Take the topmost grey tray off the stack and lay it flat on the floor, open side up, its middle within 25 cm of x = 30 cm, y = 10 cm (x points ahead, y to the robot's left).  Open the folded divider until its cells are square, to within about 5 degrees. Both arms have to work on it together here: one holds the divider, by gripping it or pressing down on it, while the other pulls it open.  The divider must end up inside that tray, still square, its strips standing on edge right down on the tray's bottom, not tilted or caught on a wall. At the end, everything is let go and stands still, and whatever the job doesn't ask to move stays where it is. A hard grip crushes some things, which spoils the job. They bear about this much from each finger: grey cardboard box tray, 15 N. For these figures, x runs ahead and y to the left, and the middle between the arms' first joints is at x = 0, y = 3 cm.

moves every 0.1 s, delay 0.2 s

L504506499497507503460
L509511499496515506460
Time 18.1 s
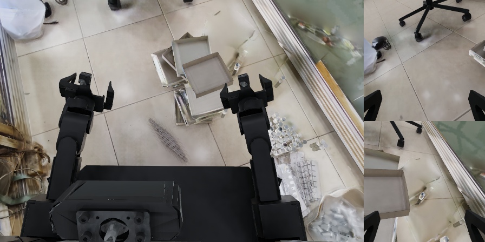C572 R546664335501538592594469512099e567657216 L431662336503537593594530485092e406656218

L506513499495517508460
L504516500494516509460
L508515501494517508461
L507515501494517507477
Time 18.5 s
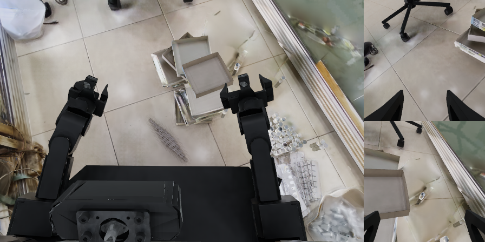C572 R546664335501538592594469512099e567657216 L436667334520546587585536461023e398653221

L505516501494517508500
L505516501494517508500
L506516501494516508500
L505516501494516508500
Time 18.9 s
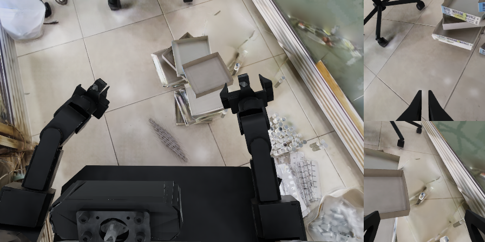C572 R546664335501538592594469512099e567657216 L440673333536555575568540438007e389648228

L506517500494517507500
L504517501494516507500
L503517501494516508500
L504517501494516508500
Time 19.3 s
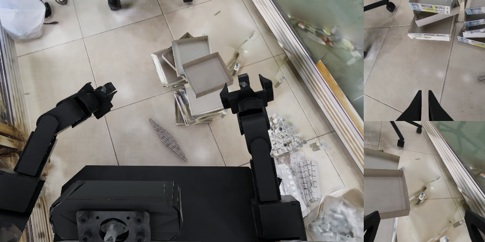C572 R546664335501538592594469512099e567657216 L444678332546564561549539422007e384643237

L503517501494516508500
L503517501494516508500
L501518502494516509500
L502518502494516509500
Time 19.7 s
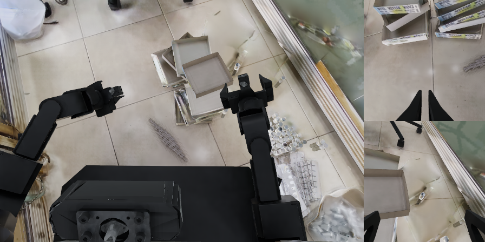C572 R546664335501538592594469512099e567657216 L449684331554572543524535410007e382638248

L501518502494516509500
L503517501493516508500
L504517500493516508500
L508516501494516507500
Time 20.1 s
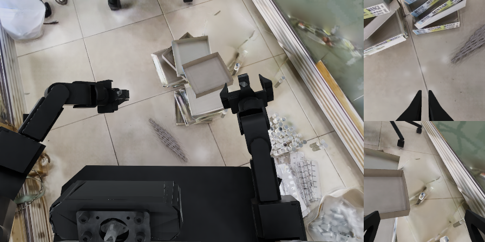C572 R546664335501538592594469512099e567657216 L451690330554581522496529404007e384633261

L509516500494516507500
L507516500494516508500
L506515501493516508500
L505514501493517508500
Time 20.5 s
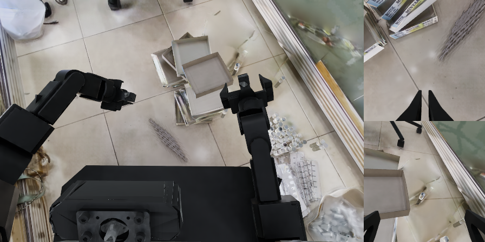C572 R546664335501538592594469512099e567657216 L455695329550587503471520406007e389627275

L506519501495515508500
L506523500496512508500
L507524497496509506500
L502515498497505504500
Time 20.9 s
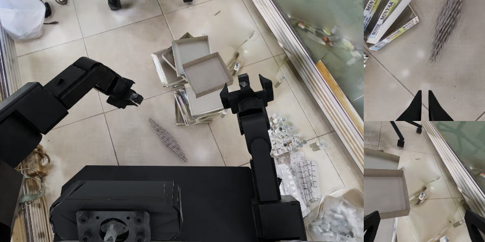C572 R546664335501538592594469512099e567657216 L460703328540590485448509415007e399621288

L498511502498504504500
L497510505499504504500
L500511503499504504500
L503509501499504502500
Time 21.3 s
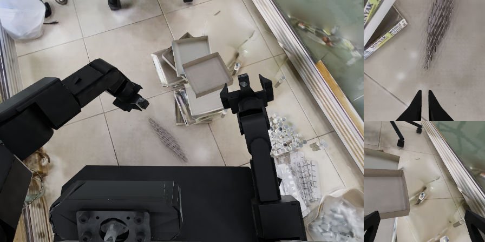C572 R546664335501538592594469512099e567657216 L461707327536591480443504418007e405620292

L500508502499504503500
L497507504500503504500
L499507504500503503500
L500507502499503502500
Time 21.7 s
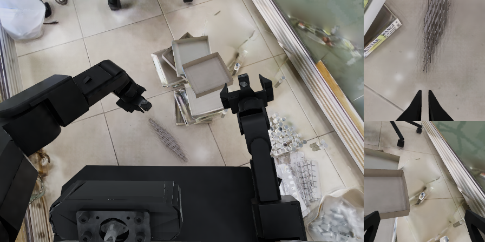C572 R546664335501538592594469512099e567657216 L462710327533591477439502421007e410620295

L498505502499502502500
L497501504
L496500505
L496500504
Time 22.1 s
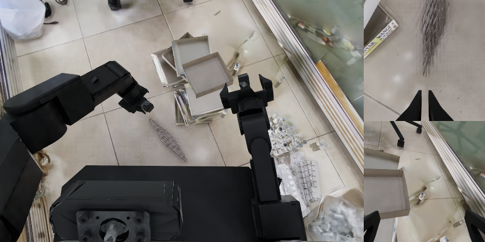C572 R546664335501538592594469512099e567657216 L463712326532591474437500423007e414619296

L497500503
L498499503
L498499503
L499500502
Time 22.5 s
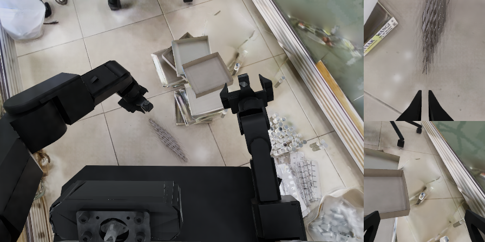C572 R546664335501538592594469512099e567657216 L463712327531592475436500423007e414619297

hold
hold
hold
hold
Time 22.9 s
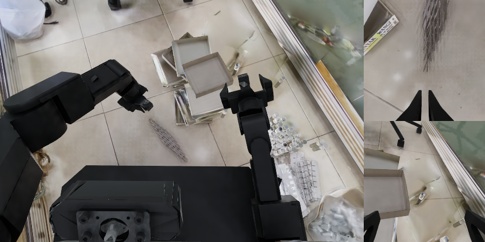C572 R546664335501538592594469512099e567657216 L463712327531592475436500423007e415619297

hold
L499513498
L499523497
L498521493
L496520490
L496519494
L496518495
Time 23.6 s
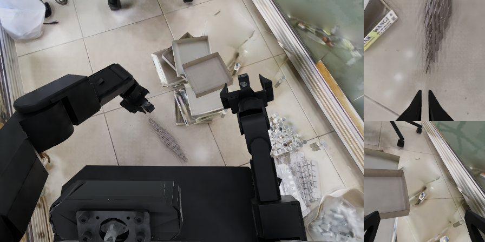C572 R546664335501538592594469512099e567657216 L463718327531592476436502423007e419621297

L499515493
L498510494
L497509495
L498509496
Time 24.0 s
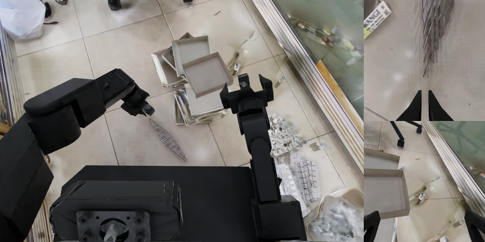C572 R546664335501538592594469512099e567657216 L463723327531592475436501423007e423623296

L499510495
L500510494
L499511495
L498509495
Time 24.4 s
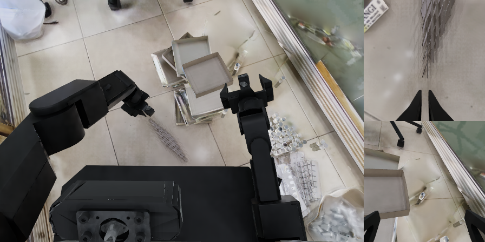C572 R546664335501538592594469512099e567657216 L463726327531592476436501423007e426624296

L498507495
L498504495
L499503495
L500503495
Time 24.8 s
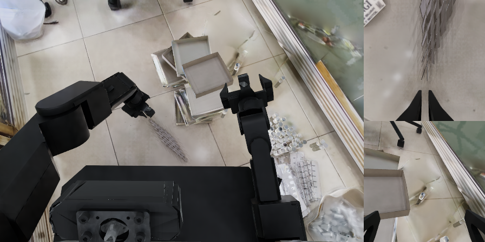C572 R546664335501538592594469512099e567657216 L462727327531592476436501423007e428624296

L500503496
L500502496
L499501498
hold
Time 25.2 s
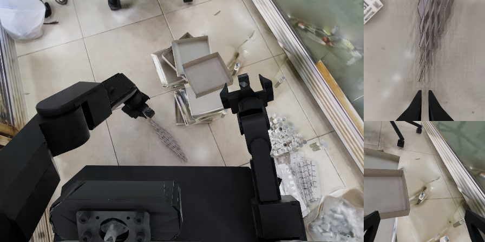C572 R546664335501538592594469512099e567657216 L462728326531592475436500423007e428624296

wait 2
L502500499
L502500497
L504500496
L504499496
L503499496
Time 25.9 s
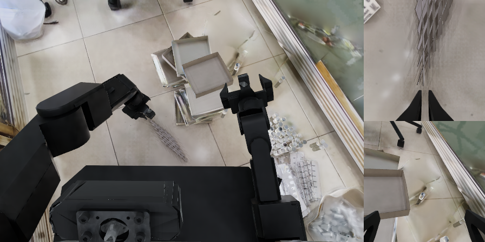C572 R546664335501538592594469512099e567657216 L464728325530592475435500424007e428625295

L504499497
L505499496
L505499496
L503500497
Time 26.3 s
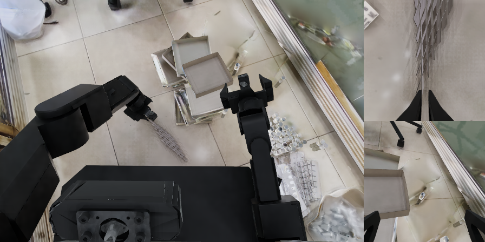C572 R546664335501538592594469512099e567657216 L465728323529592475435500424007e427626295

hold
hold
hold
R485502497496493498460 L500500501500498500492
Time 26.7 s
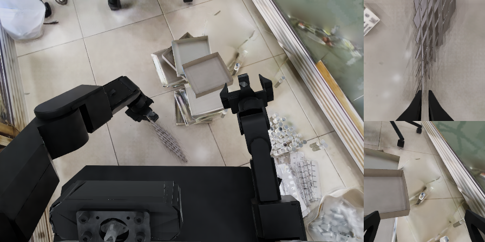C572 R546664335501538592594469512099e567657216 L466728323530592475435500424007e426626295

R470503494493487495460 L501500502500498500492
R463498494493483495460 L501500502
R464494496494483495469 L501500502
R466494496494484494485 L499500502
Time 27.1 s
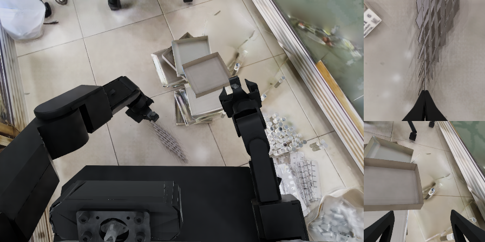C572 R537667332489548587590467529049e569656219 L466728323531592475436500423000e426626295

R464497495493483495500 L499500502
R462497495494483495500 L499495502
R465497496494484494500 L498490502
R464498494493484495500 L487489502501494499500
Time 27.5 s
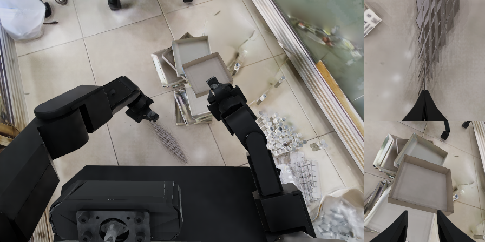C572 R522668330474559576577465553034e572655226 L466728323530592475437499423000e424626294

R465499495493484495500 L473492502501488499500
R466501495493484495500 L461497499500484499500
R466504496492484495500 L460500495500484500500
R478503498495490497500 L479499496500491499500
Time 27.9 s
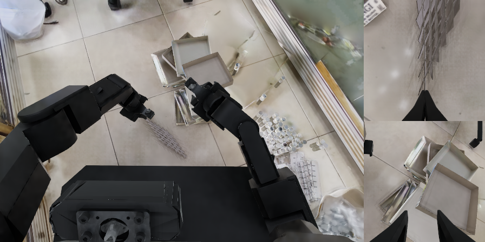C572 R508668326463570561560468573034e572654236 L457725323533592480449500414000e415626291

R477503499495491497500 L483496499501491498500
R472508494492487495500 L479496501501488499500
R475504499496490498500 L480497500501491499500
R478506501496491498500 L469500497500490501500
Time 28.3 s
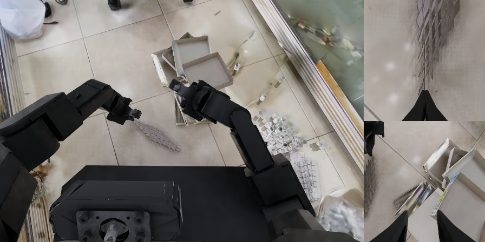C572 R498670324458578547544472585034e570652245 L448725322537592486464501407000e403628285

R477514495492487495500 L471498498500487499500
R480510499494490497500 L480497500501491499500
R479512502495491498500 L474498499501490500500
R478524496493488496500 L474497500501488499500
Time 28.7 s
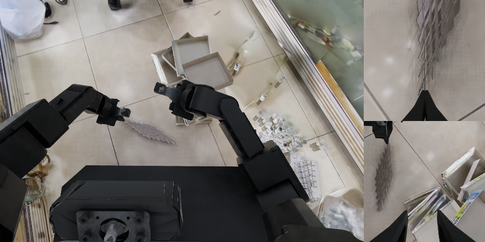C572 R489673323455583534529477593034e566650255 L435726321538592492481499402000e394629278

R480521498494491496500 L478498500501491500500
R481522499493491496500 L473499499500490501500
R482528498492488496500 L474497501500488499500
R485527500493490496500 L475498500501490500500
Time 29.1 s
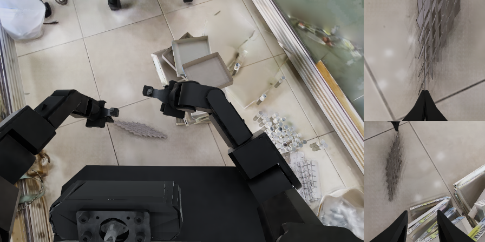C572 R483680322455587522515483597034e562648262 L427725321539592497494500400000e388629273

R487529500493490495500 L470500498500489501500
R487533499493488495500 L470501498500487500500
R489528501494491495500 L476501500500490500500
R493526500495495496500 L483504499500495501500
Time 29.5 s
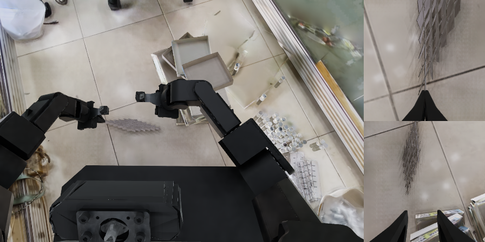C572 R477691321456590506497492600034e557645270 L418725321540592504510500400000e384629269

R496526500497496497500 L492506500
R497525499497497497500 L498506499
R497515500498498498500 L499505499
R497511500 L501503499
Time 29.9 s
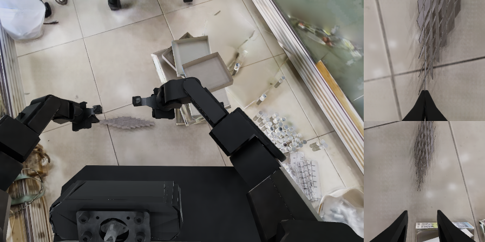C572 R474701321459591499491497600034e552643276 L413726321539592507515501401000e382629267

R498511501499498499500 L502503499
R498511500499498498500 L502502500
R498509502 L502502500
R497507501499498499500 L502501501
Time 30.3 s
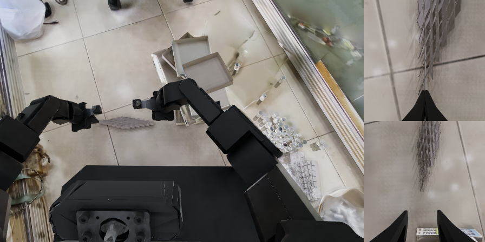C572 R474706320460592497489499599034e550641278 L413727320539592506515500401000e383629267

R498508501
R499507502
R499507501500499499500
R498505501
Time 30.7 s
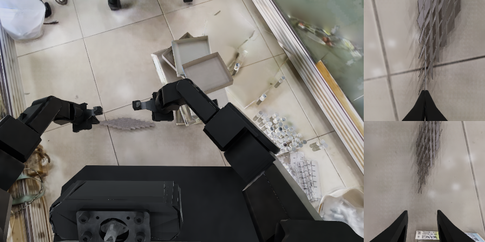C572 R473708320460592495487500599034e548640279 L413727320539592506515500401000e383629267

R498501501
R498499502
R498499502
R498498502
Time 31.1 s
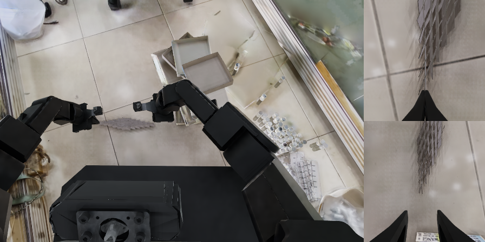C572 R473710320461592495487500599034e547640280 L413727320539592506515500401000e383629267

R498498502
R498499501
hold
hold
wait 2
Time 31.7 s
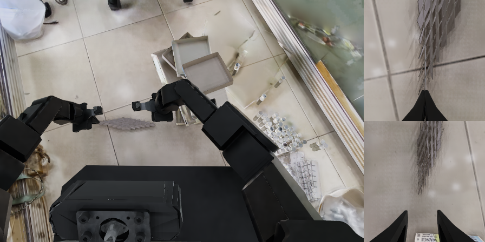C572 R473709320461592495486500599034e546640280 L413727320539592506515500401000e383629267

R498514498
R496527496500499500500
R496533491
R498529492
R500523494
R501513497
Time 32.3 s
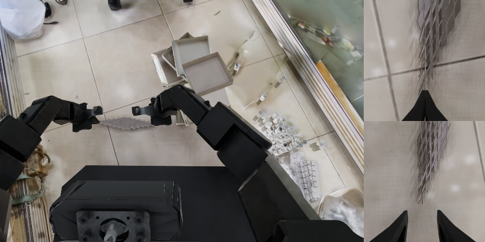C572 R470721319460592495485499599034e542639282 L413727320539592506515500401000e383629267

R501511498
R499510499
R499511498
R500510497
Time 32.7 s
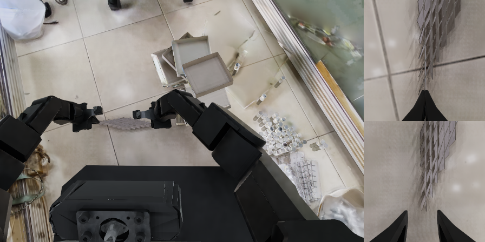C572 R470725318461592495486499599034e538639282 L413727320539592506515500401000e383629267

R501507498
R502506499e494495505
R500507500e491494506
R502508501
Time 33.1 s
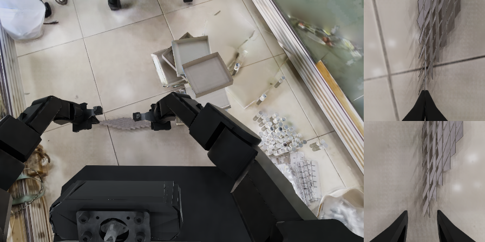C572 R470728318460592495486499599034e535637284 L413727320539592506515500401000e383629267

R502507499
R502504498
hold
hold
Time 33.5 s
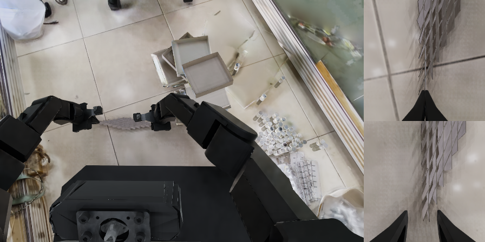C572 R470730318461592495486500599034e534636285 L413727320539592506515500401000e383629267

hold
R501500493
R502499487500499500500
R498498484 L501500503
R499501484 L502500506
R497500488 L503499509
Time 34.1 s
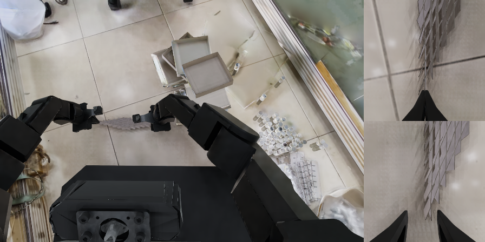C572 R470730315463593495484498599034e536638283 L413727321539592506515500401000e384629268

R495499489 L504499509
R496500489 L503500508
R497502488 L504500506
R495502489 L506500506
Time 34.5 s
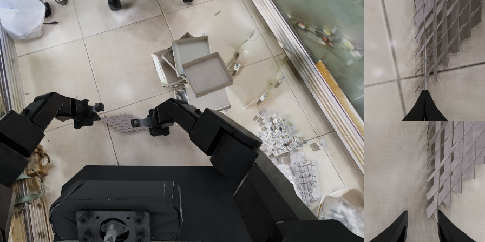C572 R468729312462593495483498599034e537640281 L415727324539592507515501401000e386629271

R494501489 L507500506
R491501490 L509500506
R488500490 L509499505
R487500490 L509499504
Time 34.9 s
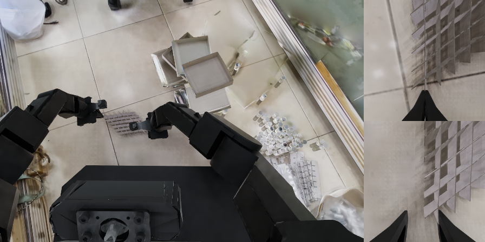C572 R467730310463593495484498599034e537641279 L418727327539592507515501401000e388629273

R486499489 L509499504
R490500491 L506499503
R491500493 L506499504
R491500494 L505499504
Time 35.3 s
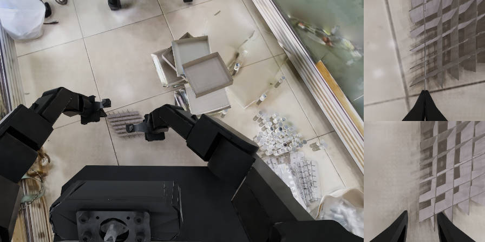C572 R464730308463593495484498599034e535642278 L421727328539592506514500401000e390629274

R490499493 L505499503
R491501493 L507498503
R492502493e495499501 L507498503
R494502493e495498502 L508498503
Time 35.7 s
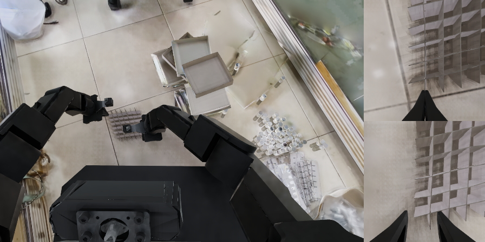C572 R461729308461592496485498599034e534642278 L422727328538592506514500401000e391630275

R497502494 L507498502
L506498502
L504498502
L504498502
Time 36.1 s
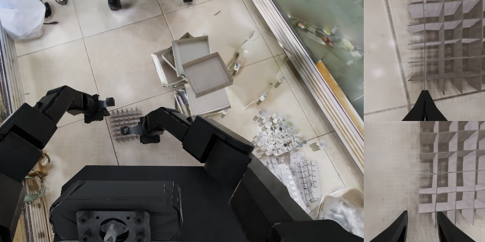C572 R460730306461592495484499599034e533642278 L423727328538593506514500401000e392630275

L504498502
L503498501
L501499501
hold
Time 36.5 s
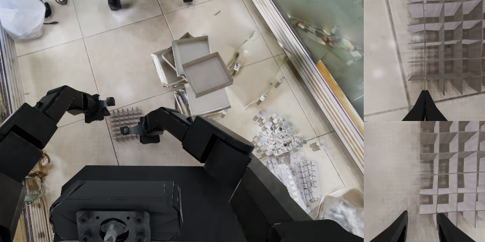C572 R459730306461592494485499599034e532642278 L424727329538592506515500401000e392630275

hold
R498500499
R495500499
R496500499
R498500499
hold
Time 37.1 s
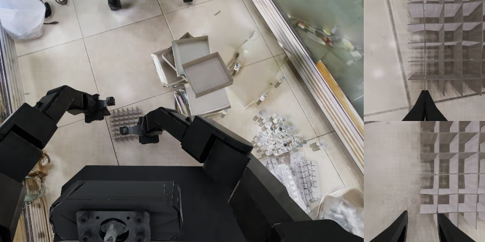C572 R458730305461592494485500599034e532642278 L424727329538592506515500401000e392630275

R502501501
hold
hold
hold
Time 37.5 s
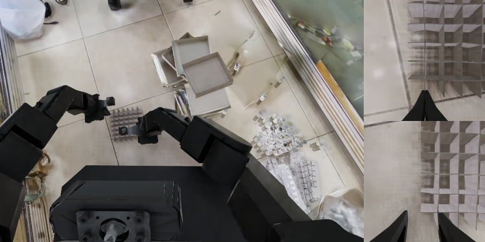C572 R458730305461592494485500599034e532642278 L424727329538592506515500401000e392630275

hold
R507494502
R514488504
R514475506500499501510
R513467507499499500510
R506464507500499502507
